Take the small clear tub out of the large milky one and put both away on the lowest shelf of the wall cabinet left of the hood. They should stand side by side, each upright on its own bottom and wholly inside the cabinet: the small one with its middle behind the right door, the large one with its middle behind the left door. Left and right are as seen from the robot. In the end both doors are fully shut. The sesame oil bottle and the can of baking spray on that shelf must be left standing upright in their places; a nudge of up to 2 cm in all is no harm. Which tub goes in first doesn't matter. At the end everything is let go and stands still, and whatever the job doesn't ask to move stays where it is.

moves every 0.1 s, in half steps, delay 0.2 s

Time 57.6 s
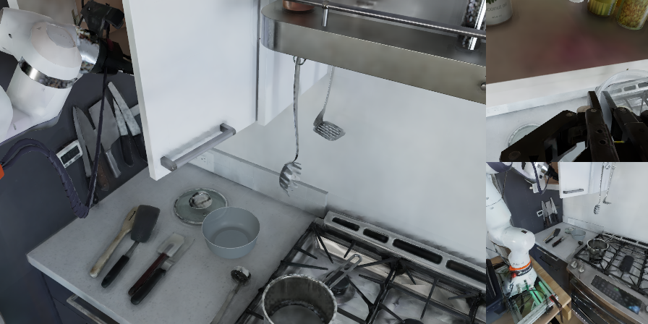C537 R452613492570549551564489424009e403589341

R533456600498486500491
R542488612498488500491
R531500597500490500491
R531504597500490500491
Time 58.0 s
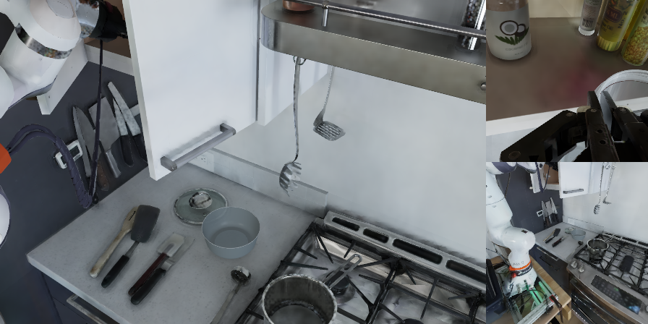C537 R454599500567550556569488428009e404589347

R533504594502490500491
R537504598502490500491
R530500577504492500491
R536502580504492500491
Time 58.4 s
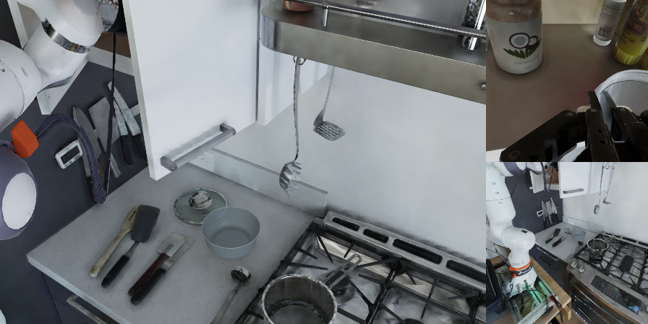C537 R458601512565551557571488431009e407591359

R538502578504494500491
R540502576504494500491
R531500560
R527500555
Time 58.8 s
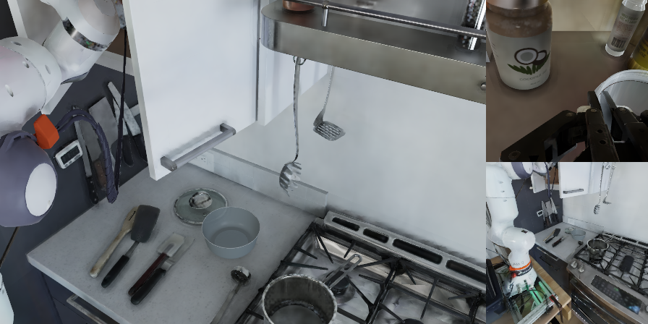C537 R463603522563551558572488432009e410594368

R525498549
R522498545
R522498541
R520498537
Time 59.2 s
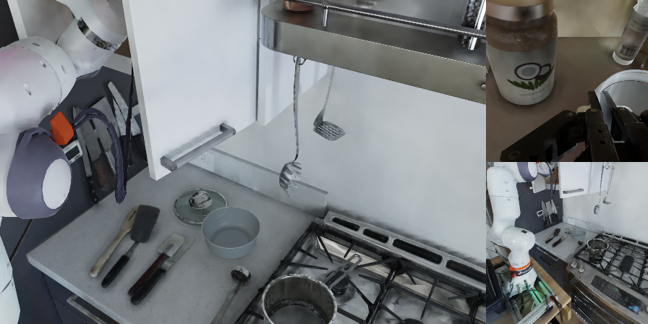C537 R467605528563551559573488432009e412597375

R518498533
R511494525
R509498522
R507504518
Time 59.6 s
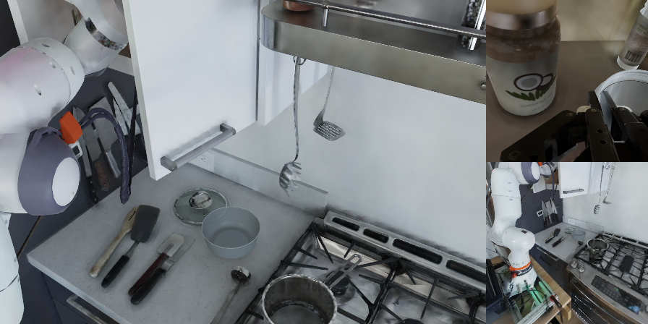C537 R469606532563551559573488432009e413600379

R507508516
R507506514
R507500512
R505496510
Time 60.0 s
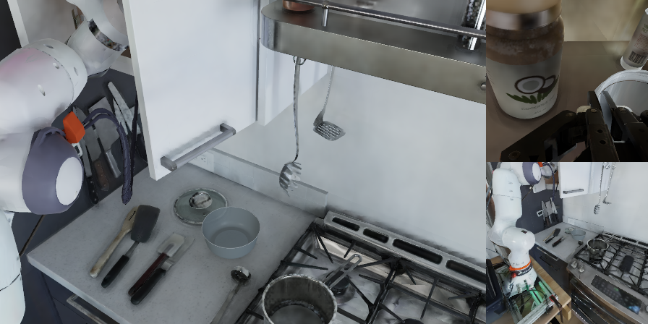C537 R470607534563551559573488433009e414601381

R504496508
R504496508
R504496508
R504498506
R502498504
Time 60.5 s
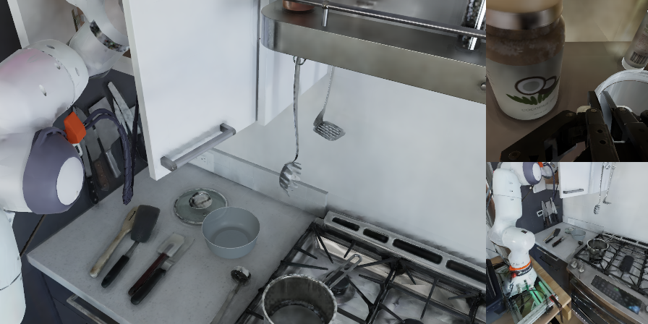C537 R470608534562551560573489433009e414601381

hold
hold
hold
hold
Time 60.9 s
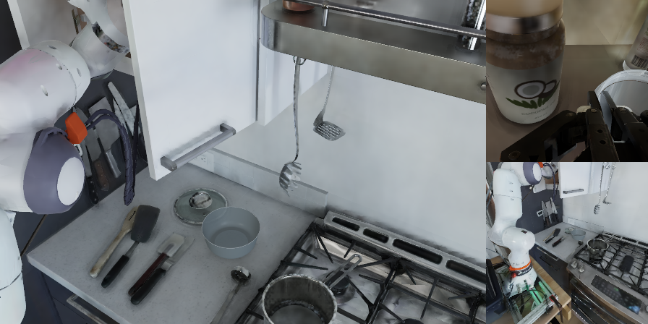C537 R471607535562550561574489433009e414601381

R500500498500500500523
R500500498500500500523
R500500498498500500522
R500500498498500500513
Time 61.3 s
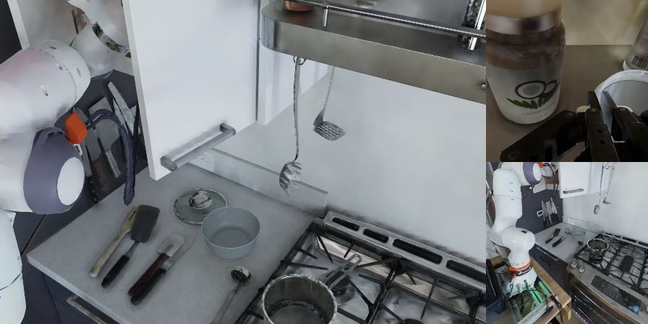C537 R471607535562550561574489433015e414601381

hold
hold
hold
hold
